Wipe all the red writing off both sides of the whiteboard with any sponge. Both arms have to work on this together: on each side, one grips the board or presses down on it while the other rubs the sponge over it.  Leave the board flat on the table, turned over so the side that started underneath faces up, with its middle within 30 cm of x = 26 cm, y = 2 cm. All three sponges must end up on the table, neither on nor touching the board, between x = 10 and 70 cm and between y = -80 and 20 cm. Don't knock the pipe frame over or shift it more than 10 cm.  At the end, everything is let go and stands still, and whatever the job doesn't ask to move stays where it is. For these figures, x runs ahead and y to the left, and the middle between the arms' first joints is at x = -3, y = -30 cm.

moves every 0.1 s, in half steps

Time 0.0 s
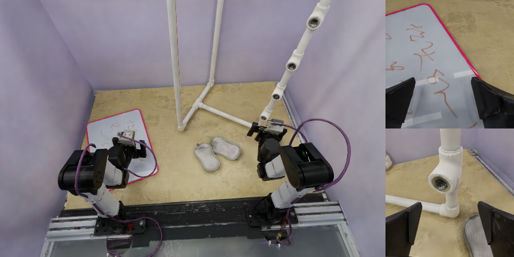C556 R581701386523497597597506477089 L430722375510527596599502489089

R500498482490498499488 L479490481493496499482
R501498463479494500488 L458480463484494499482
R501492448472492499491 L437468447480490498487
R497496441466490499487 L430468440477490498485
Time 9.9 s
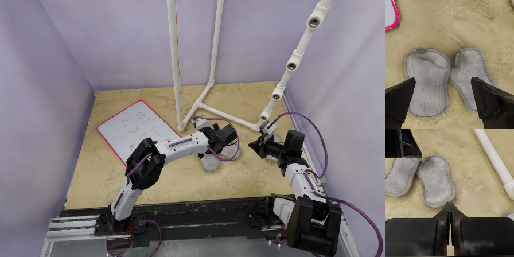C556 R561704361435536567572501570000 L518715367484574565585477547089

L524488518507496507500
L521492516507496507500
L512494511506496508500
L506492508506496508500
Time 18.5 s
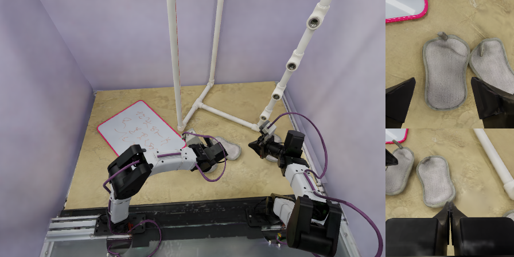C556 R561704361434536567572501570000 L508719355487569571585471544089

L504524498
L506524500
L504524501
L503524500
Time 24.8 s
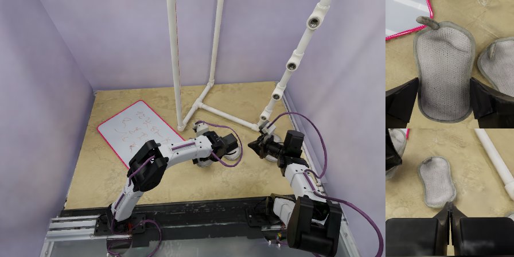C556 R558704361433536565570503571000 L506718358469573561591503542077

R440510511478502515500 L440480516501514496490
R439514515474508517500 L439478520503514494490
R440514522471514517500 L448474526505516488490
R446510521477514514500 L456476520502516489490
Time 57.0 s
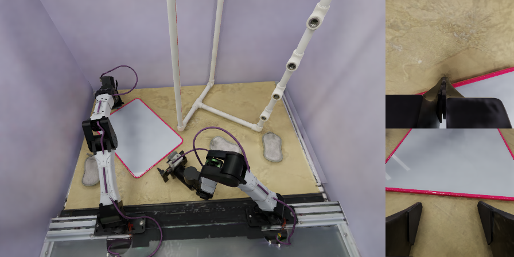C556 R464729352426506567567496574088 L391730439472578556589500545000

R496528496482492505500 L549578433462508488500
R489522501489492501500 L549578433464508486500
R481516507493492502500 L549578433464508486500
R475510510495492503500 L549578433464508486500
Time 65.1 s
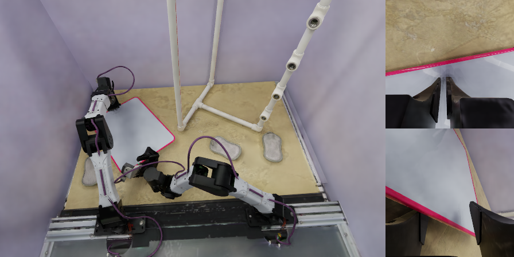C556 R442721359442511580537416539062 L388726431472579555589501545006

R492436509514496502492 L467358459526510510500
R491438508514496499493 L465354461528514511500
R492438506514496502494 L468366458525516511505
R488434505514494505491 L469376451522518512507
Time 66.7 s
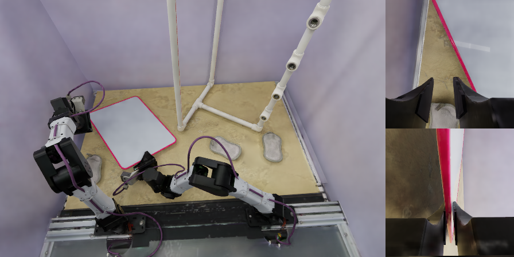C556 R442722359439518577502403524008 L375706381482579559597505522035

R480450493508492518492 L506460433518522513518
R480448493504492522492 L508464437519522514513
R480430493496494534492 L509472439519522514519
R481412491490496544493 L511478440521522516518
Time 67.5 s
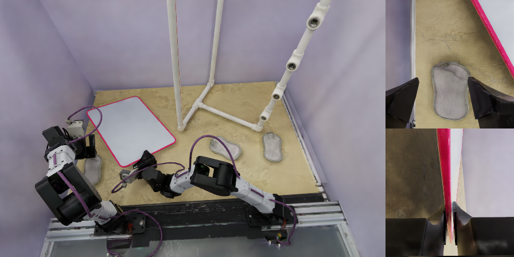C556 R441719359439517577510405529008 L379712354488578561599507511078

R495374493473504567493 L504508450518514513511
R498376493474504565493 L502510459518512513511
R500382492475504561493 L499512465518510513508
R501392490479502556493 L499504480518510513500
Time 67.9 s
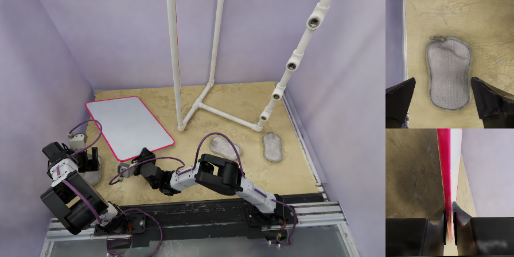C556 R441712359439515578525411537008 L381719344489578561599506510089

R505392491478504558493 L494486500518510513500
R509394492476504559493 L491472516518510513500
R511394491476504559493 L491466522518510513500
R509404492480502552493 L493468520516508512500
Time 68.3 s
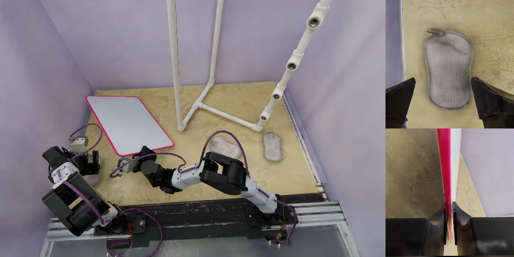C556 R442706359440514578538418543008 L381721342489578562599507509089

R508410491483502549493 L491468519516506512500
R507416493483500546493 L492470517515506510500
R508416491484500545493 L492474515513504509500
R509416490483500546493 L498486509507504507500
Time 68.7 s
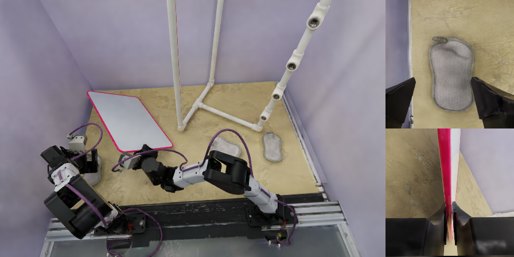C556 R443703359440513579546424547007 L379717344487573567599511507089

R509416490484498545493 L500496503
R508418488484498545493
R505424488487498539493
R502430489491498535494
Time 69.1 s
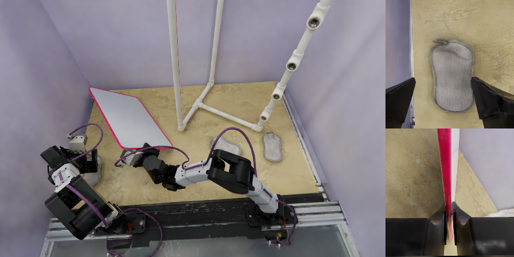C556 R445700359441512580552430549007 L379717345487572568599512506089

R499434489492496530494
R498436487493496529494
R498438487494496527494
R498438487494496527494
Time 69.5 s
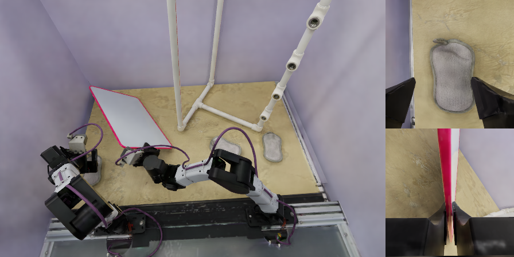C556 R445700359441512580554432550007 L379717345487572568599512506089

R498440487496496526494
R494446489498494523494
R490456491501494517494
R488468492502494513495
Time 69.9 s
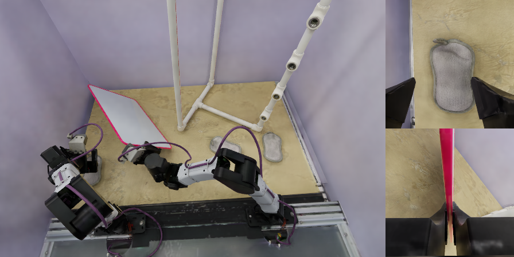C556 R446695359441510580559437551005 L379717345487572568599512506089

R487478494503494508496
R487482494505494507496
R487482494505494507496
R490486494504494504496
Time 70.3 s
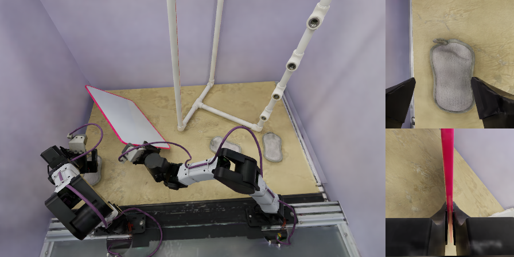C556 R445694358439509579559439552005 L379717345487572568599512506089

R493488496
R499488501
R503490505
R506490508503506503496
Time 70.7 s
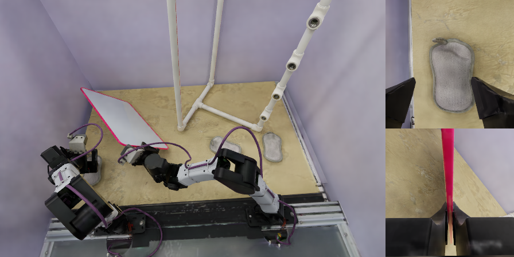C556 R444694357437508577558439554005 L380717345487573568599512506089

R508492509503506503496
R506492508503506503496
R506494508501506501496
R507496507503506500496
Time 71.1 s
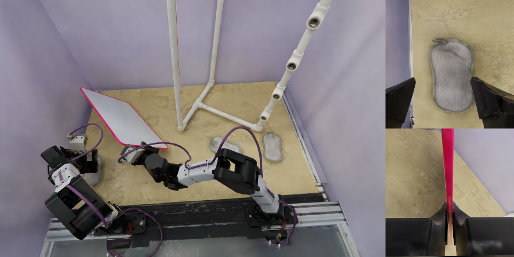C556 R444693357437507577559439554005 L380717345487573568599512506089

R506498505
R506500505
R504502504
R503504503
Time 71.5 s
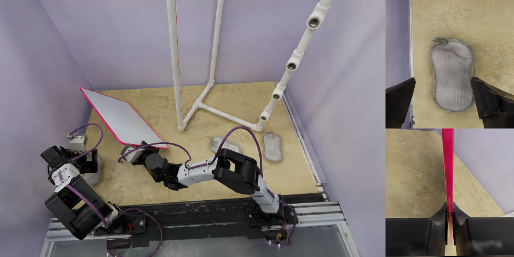C556 R444692357437506578559439553005 L380717344487573567599512506089

R503506503
R503506503
R503506503
R511492502488502511496
R518478500477502523496
R527468500469500534496
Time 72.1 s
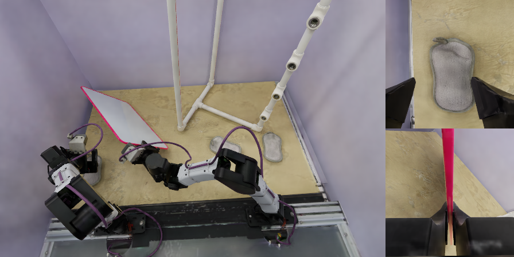C556 R445691357438505578563443553005 L380717344487573567599512506089

R534460498463498542496
R537462498460496545496 L503502500500494508500
R532466497459494546496 L506506500499490516500
R528474496457492548496 L508506500500484524500
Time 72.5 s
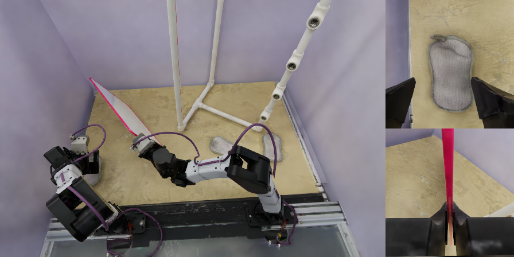C556 R451686358439505579574465558005 L381718344484574566599515507089

R524480492457490548496 L504500504502482531500
R521486489456488549496 L502496507505482531500
R518492486456486549496 L505496510506484529500
R515498484456484549496 L501502511508490521500
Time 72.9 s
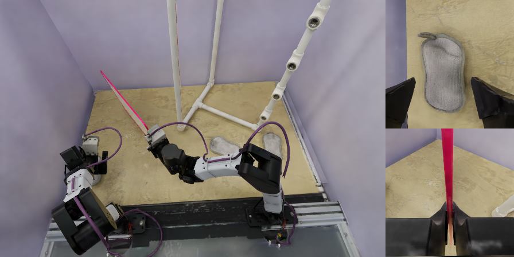C556 R456684359439506579579492561005 L386720344474572564596527509089

R513504482456484549496 L496506513509494514500
R509512481456484549496 L488512511509494508500
R506518478455484548496 L485516511509494505500
R502526477455484548496 L489520509506496503500
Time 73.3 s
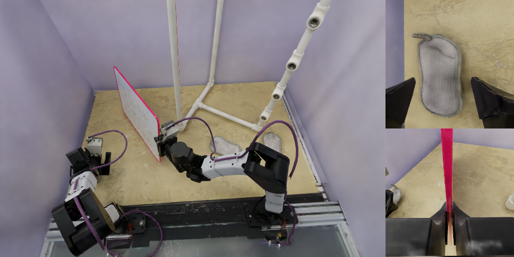C556 R461685359439505579578520559005 L386723344471570565595530510089

R499530475453484547496 L492522506504496501500
R497534473453484547496 L493514507
R496536475452486545496 L496510507504500501500
R493540475452488545496 L485504505
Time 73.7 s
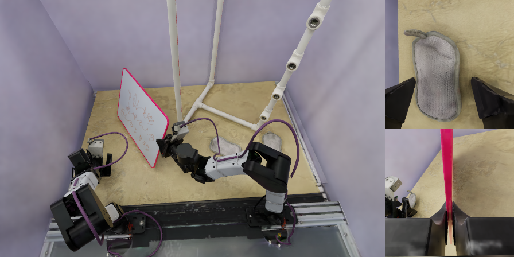C556 R463688359439506579572546552005 L386726344471571564595530510089

R492544476452490545496 L473500506
R490550478453492544496 L468500503506502500500
R488558481454496545496 L466500502504502498500
R487566488454500545496 L475504501502504489500
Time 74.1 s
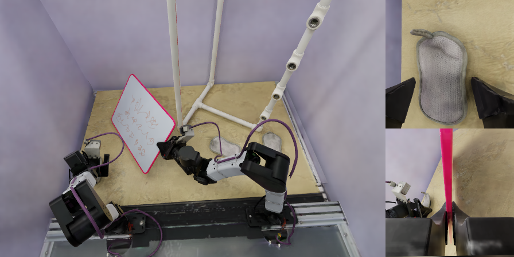C556 R463693357438509578560569540005 L384727344472570566596527511089

R488572492454504545496 L482508502503504479500
R493576493456506544496 L486510501503504470500
R497580495456508544496 L492510500502504467500
R498584493457508542496 L493510499504504466500
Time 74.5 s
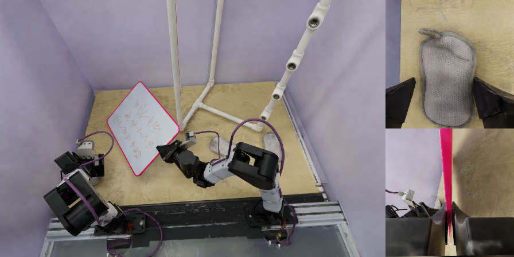C556 R462701357441510580545586523005 L381728344481572567598515512089

R498588493457508542496 L493510499504504466500
R498586490460508539496 L490508499503502473500
R499582489464506535496 L487504499502500480500
R501576487469504529496 L489502501501500487500
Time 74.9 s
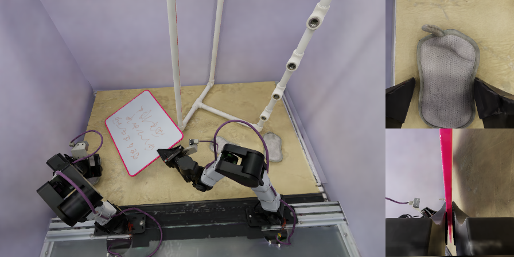C556 R461709357443511582527596506005 L380730344490573567599502513089

R502560489476500518496 L489500501501500493500
R501554490480500514496 L489498501
R501550490482498511496 L490498499
R501554490484498509496 L492498500
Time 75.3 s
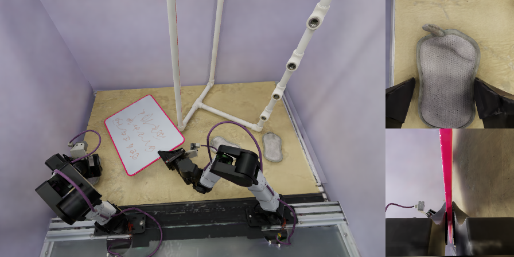C556 R462713357444512582517598498005 L379730344491573567599500513089

R501554490484498509496 L492498500
R501552490485498508496 L492498500
R501552490485498508496 L492498500
R501550490485498505496 L496498502
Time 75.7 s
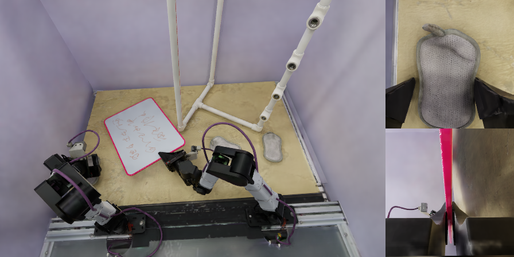C556 R462716357444512582510599493005 L378730343491573567599500513089

R501544490487496502496
R498540490491496498496
R498538490493496496496
R498536490494496495496
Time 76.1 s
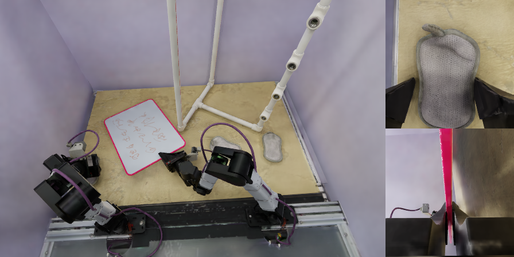C556 R462717357444512582508599491005 L378730343491573567599500513089

R498536490494496495496
R498534490494496495496
R498532490495496493496
R498530490495496493496
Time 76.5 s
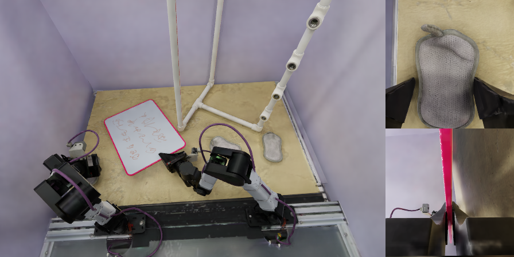C556 R462718357444512582507599490005 L378730344492573568599500513089

R500526492497496492496
R500522494497496492496
R501518496498498493496
R500514497498498493496
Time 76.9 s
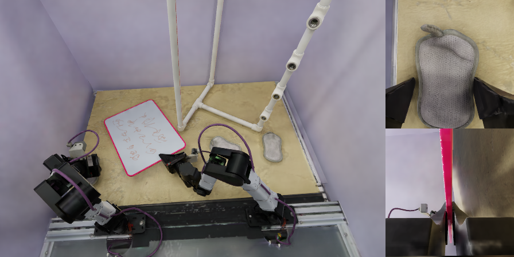C556 R462719357444513582507599490005 L378730344492573568599500512089

R500514497498498493496
R500514497498498493496
R500512497500498494496
R500508497
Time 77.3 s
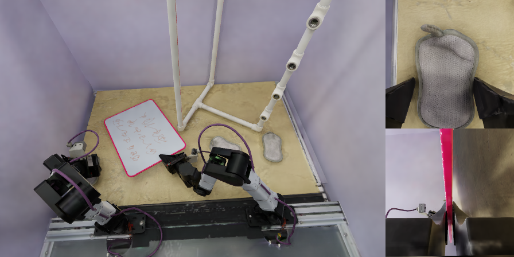C556 R462720356444514581509599489005 L378730344492573568599500512089

R501506499
R501506499
R501506499
R501506499
R501504499
R501504499
R501504499
R501504499
R501504499
R497506503490498491518 L499498501500500500460
R493506507481498486518 L499498501500500500460
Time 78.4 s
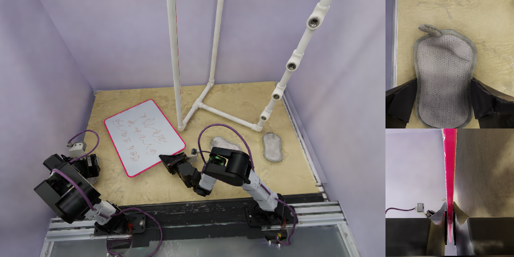C556 R462723355443519580514598487013 L378730344492573568599500512078

R491504513472500480538 L499498501500500500460
R489466528471508490524 L500500500500500500460
R486454536470510492539 L501492499500500500460
R489466539467512489524 L501482499500500500460
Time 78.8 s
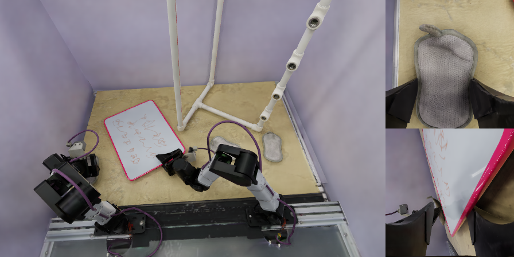C556 R459725355443535574526594476058 L378729344492573568599500512077

R495472539468512488539 L509454505
R502486534468512485523 L514426515
R509490532472514486517 L518412519
R525502514477514487500 L534432533500500500490
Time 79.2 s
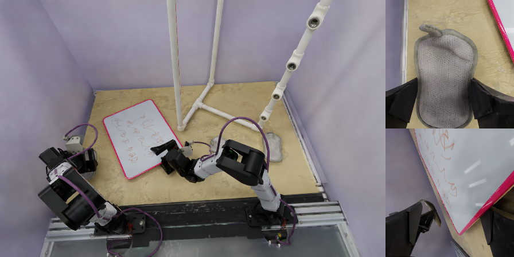C556 R456722357445546569531589465088 L379719348492571570599501510077

R537502501484514491500 L552466538494500497490
R543500490490514494500 L560492540491500495490
R550500483493514496500 L559498545491498498490
R550500477496514496500 L547494553494496500490
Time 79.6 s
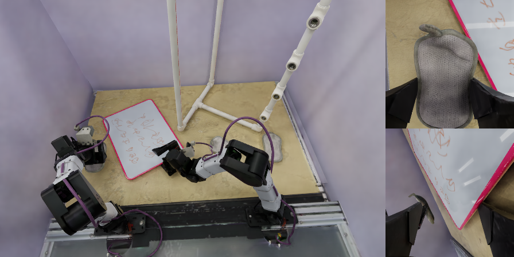C556 R459722355446550567532586461088 L390716355498573569600499504077

R547498478497514497500 L539494556497494503490
R547498478497514497500 L539498562497496503490
R549498482499514499500 L538500566500494503490
R550498483499516499500 L534496567502494504490
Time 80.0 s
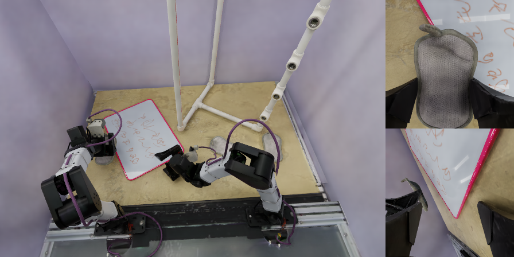C556 R463722349445551566533586461088 L400717364502575567600497500077

R547490499501514496476 L535492572505494507490
R546484514505510494476 L535490574505494507490
R543476527508508494483 L534490573505496507490
R539462543515502498486 L536492577506496505490
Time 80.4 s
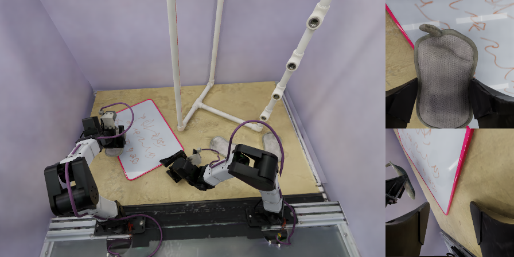C556 R467725346447554565540584462063 L409716374505575566600497496077

R538464553520496496487 L536492577506496505490
R535464560521494497490 L537492573506496505490
R528456562524490500487 L540490576507496507490
R527458559525488499487 L540490576507496507490
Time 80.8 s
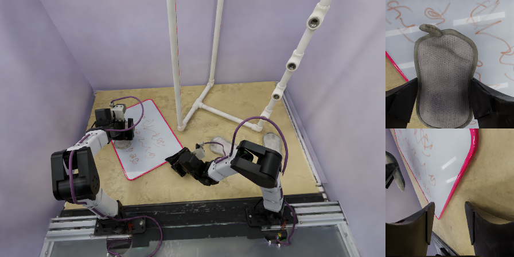C556 R473727351446555564549582471044 L418717384507575566600497492077

R527460557525488499491 L538490574507496507490
R523454558526486501486 L541492577506498505490
R525456560527486500487 L541492577506498505490
R524456557527486500490 L541492574504498504490
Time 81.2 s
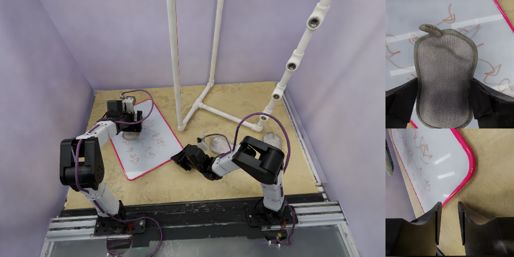C556 R477728356443554562557580483026 L426716396509574567599498489077

R523456558528486501487 L544496571503498505490
R522456560528484501487 L545498567502498504490
R520458556528486501491 L543502563
R522462557528486501486 L545504561499498504490
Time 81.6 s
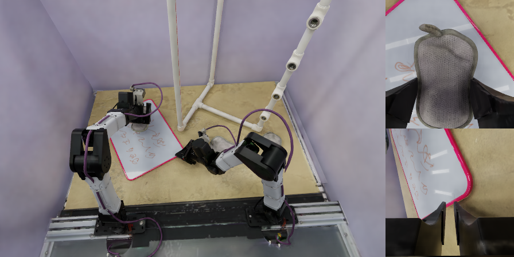C556 R481727362438551559562578497010 L436715407512573568599498485077

R522466557527486500487 L543506560499498504490
R523470555525486499493 L540506557499500504490
R515472546520492502500 L524506540499498504490
R506472535514498505500 L516514530497496506490
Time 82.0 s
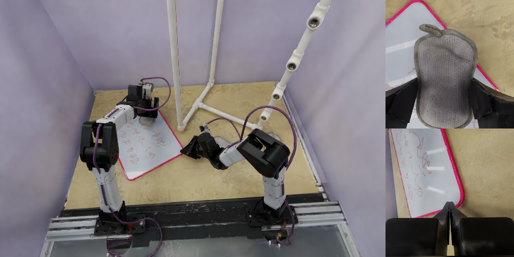C556 R485727366435550557565575509000 L444716416515573567598498481077

R499470528512502508500 L510520522497494506490
R496468529509506511500 L510522525500492506490
R499468531509510511500 L510522522500492506490
R499468534508512512500 L508518521500494506490
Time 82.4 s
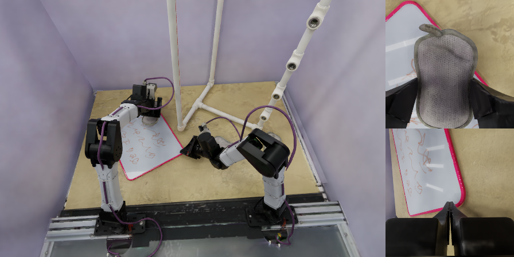C556 R484727366433549556565575512000 L446719418514574566598498481077

R499470531506512511500 L504508522503494505490
R500476524503510508500 L501504523503494505490
R500482518503508505500 L501506520503492505490
R498486514502506504500 L502508518502494504490
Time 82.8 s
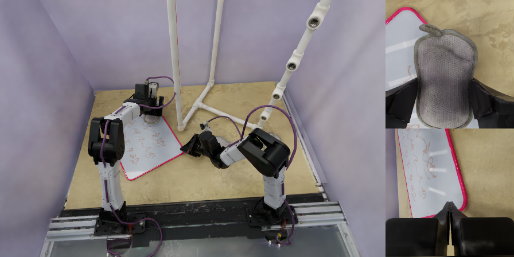C556 R485725369434546559563577512000 L448720421514574566598498481077

R496488510 L501510514502494504490
R495490506 L498508511502494504490
R497494503 L493504507502494504490
L493500507502494504490
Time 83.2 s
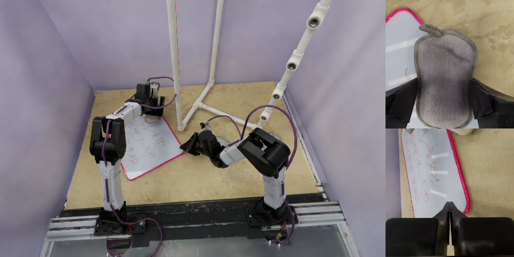C556 R484723370434544561562578511000 L449721422514574566598498481077

L493498507503494505490
L493500507503494505490
L495502506502494504490
L496502504
